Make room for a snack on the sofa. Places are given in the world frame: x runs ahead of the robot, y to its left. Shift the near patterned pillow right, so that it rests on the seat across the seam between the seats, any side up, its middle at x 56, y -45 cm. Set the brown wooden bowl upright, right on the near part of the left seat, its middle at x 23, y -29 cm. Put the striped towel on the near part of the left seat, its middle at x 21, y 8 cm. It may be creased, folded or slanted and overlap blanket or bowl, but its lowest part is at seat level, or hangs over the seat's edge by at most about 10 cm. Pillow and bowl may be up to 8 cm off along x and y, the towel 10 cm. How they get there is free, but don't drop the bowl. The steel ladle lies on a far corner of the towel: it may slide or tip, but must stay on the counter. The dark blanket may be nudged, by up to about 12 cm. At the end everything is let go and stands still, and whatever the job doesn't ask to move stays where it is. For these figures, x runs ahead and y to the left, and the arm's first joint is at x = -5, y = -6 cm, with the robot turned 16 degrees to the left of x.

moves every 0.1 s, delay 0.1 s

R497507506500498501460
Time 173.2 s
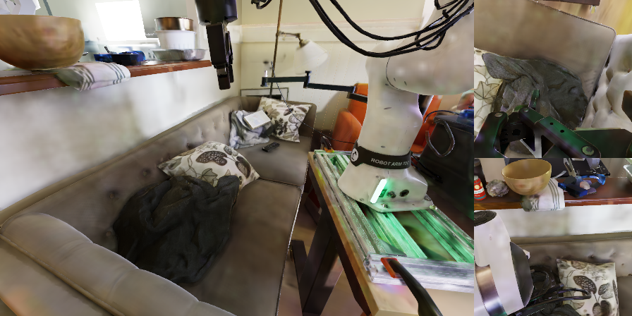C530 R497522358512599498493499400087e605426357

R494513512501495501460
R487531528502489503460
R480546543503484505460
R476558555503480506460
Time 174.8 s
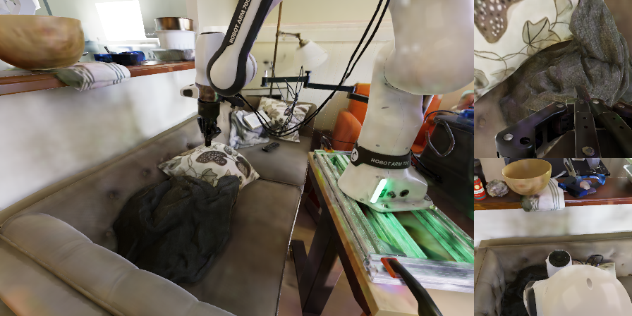C530 R475580410489599509559514421000e558435372

R466557551502480506500
R471543538501485506500
R476530528501489505500
R482516516501494504500
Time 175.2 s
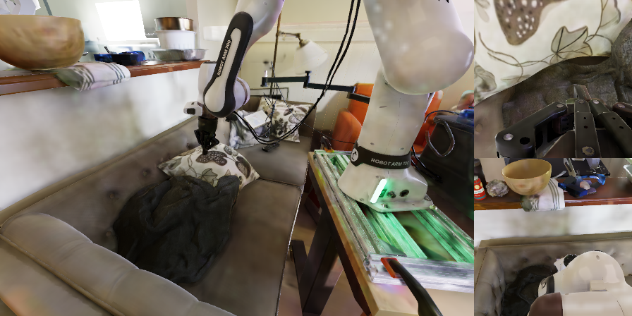C530 R468599426483598508574518436000e544449387

R486505508501496503500
R489499503500498502500
R492497502
R494497503
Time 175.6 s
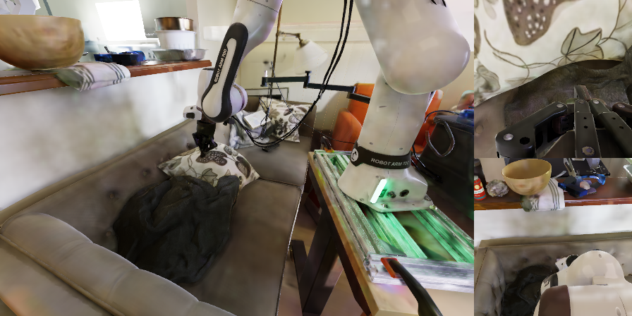C530 R465602428481598508576520438000e542453390

R496498504
R497499504
R499500503
R499500501
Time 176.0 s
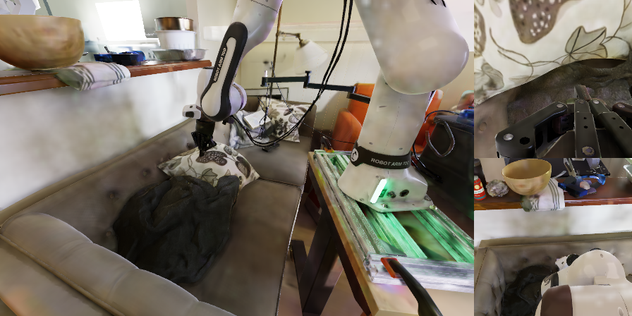C530 R464601429480598508576520439000e542453391

hold
hold
hold
hold
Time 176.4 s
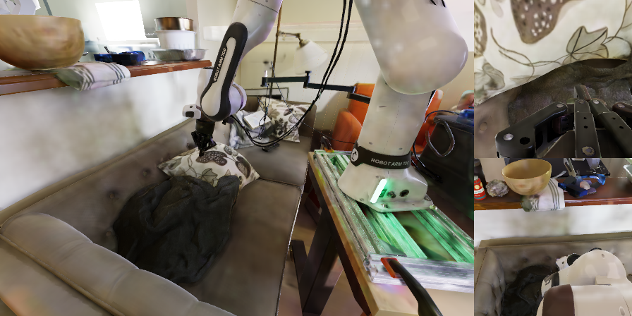C530 R463601429480598508577521439000e542454391

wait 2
R499507499501498500500
R497513499501497500500
R492531497503493501500
R486546496504489501500
R482559495505486501500
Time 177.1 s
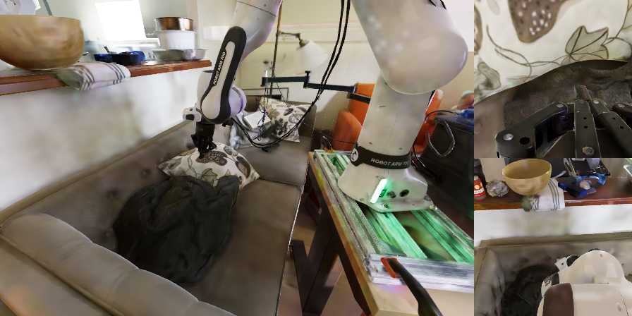C530 R463604429480598508578520441000e541455392

R479565496505485501500
R478563498505486501500
R478559501506487501500
R480552503506490501500
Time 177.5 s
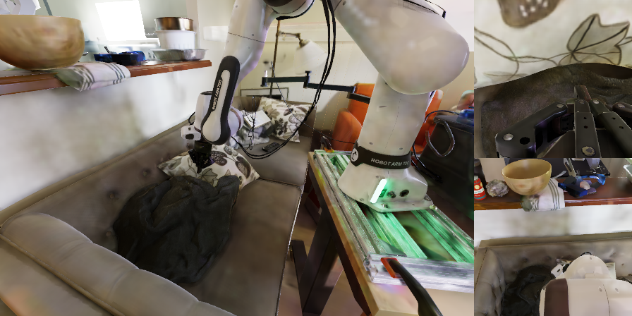C530 R459623426479597507586522453000e532470396

R481546504505492501500
R483539505504494501500
R484533506504495501500
R488527510504497501500
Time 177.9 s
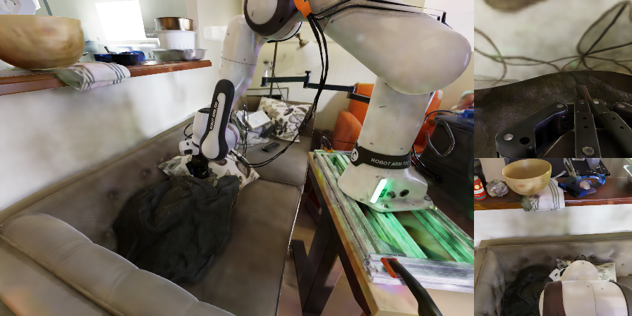C530 R456635425478597507588523459000e527482397

R492523513504497501500
R497517519503497501500
R501513524503498501500
R508509534503498501500
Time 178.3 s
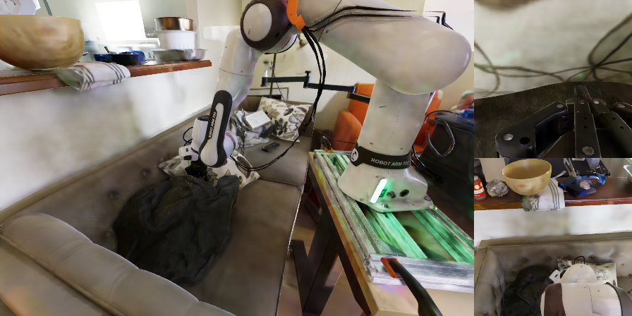C530 R453643428477597508589524460000e525490399

R513508541
R517506547
R519506549
R520505550
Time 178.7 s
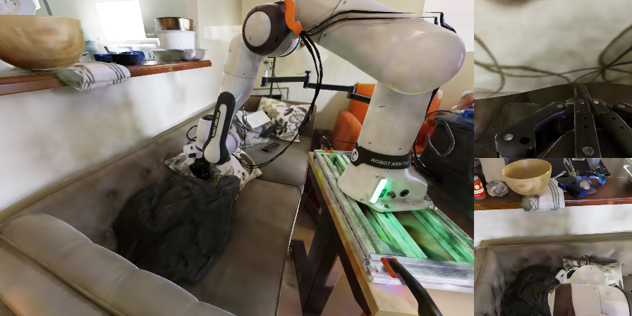C530 R456644438477597509589525461000e528492404

R520505551
R521505551
R521505551
R519505546
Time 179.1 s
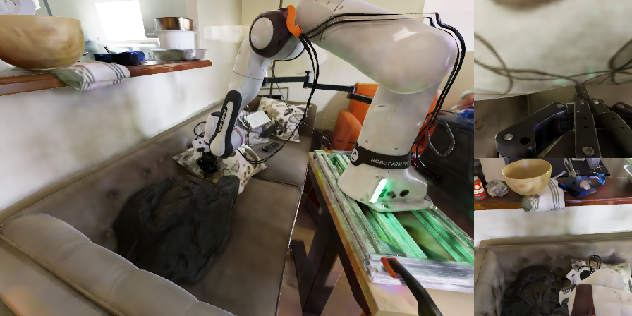C530 R462645453476596510588526461000e535495413

R517505542
R513505530
R509505521
R505505510
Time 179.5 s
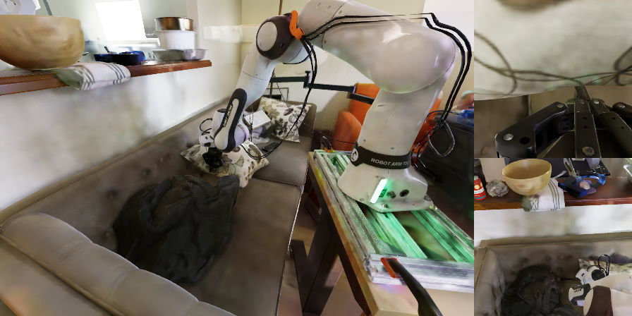C530 R467645465475596510588527461000e541497420

R503505504
R502505502
R503504502
R503504501
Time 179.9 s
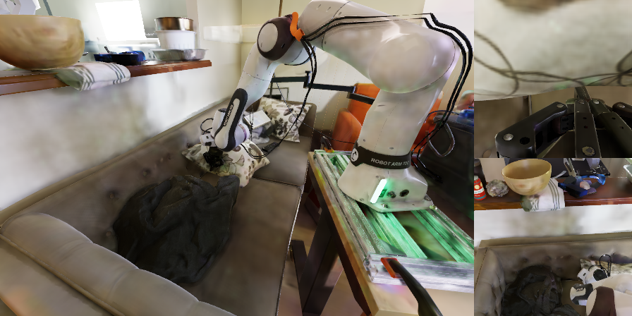C530 R467645466475596510588527461000e542497421

R503504501
R503504501
R503503501
R503503501
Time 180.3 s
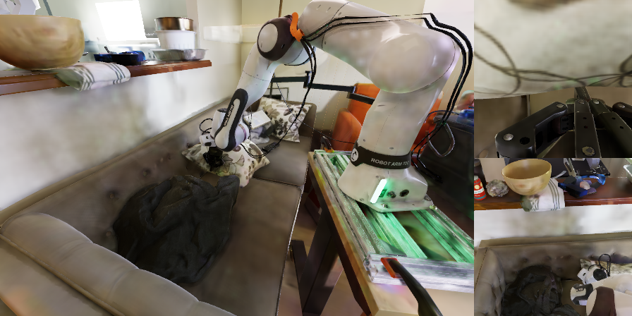C530 R467645467476597510589526463000e542498421

R503503501
R503503501
R503503501
R503503501
R503503501
R503503501
R503503501
R503503501
R503495498499501500540
R503488496499501500540
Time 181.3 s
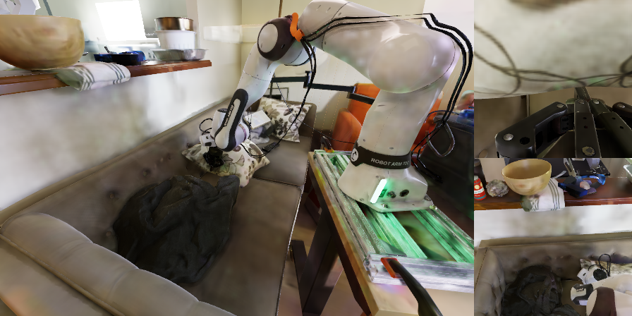C530 R467645467476597510589526463002e542498421

R505468489499501499540
R508449481499501499540
R505429473499501499540
R500413467500501500537
